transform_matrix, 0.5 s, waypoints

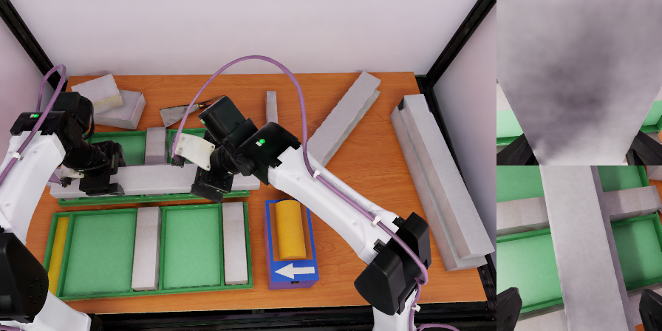R 330 89 204, 19 55 -81, 98 -16 12, 83. L 338 275 144, 10 -25 -96, 99 6 9, 57. Camera -6 1 870, 47 -2 -88, 0 -100 2
right matrix: 0.063 0.979 0.193 0.330 0.819 -0.161 0.551 0.089 0.571 0.123 -0.812 0.204; gripper: 0.083
left matrix: -0.036 0.994 0.100 0.338 0.966 0.061 -0.251 0.275 -0.255 0.088 -0.963 0.144; gripper: 0.057

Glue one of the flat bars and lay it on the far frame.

right matrix: 0.149 0.902 0.405 0.426 0.807 -0.348 0.478 0.064 0.572 0.256 -0.779 0.204
left matrix: -0.014 0.982 0.187 0.475 0.971 0.058 -0.233 0.308 -0.239 0.178 -0.954 0.142; gripper: 0.047
